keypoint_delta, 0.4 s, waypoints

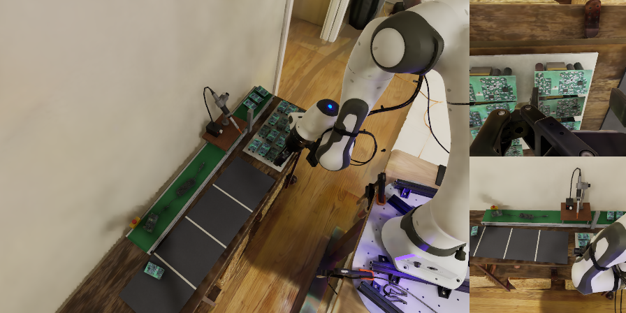R 183 948 559, -28 96 6, -55 -11 -83, 76. Camera 993, 0 86 51, 100 0 0

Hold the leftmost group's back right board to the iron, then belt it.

R454468457505501499503501500
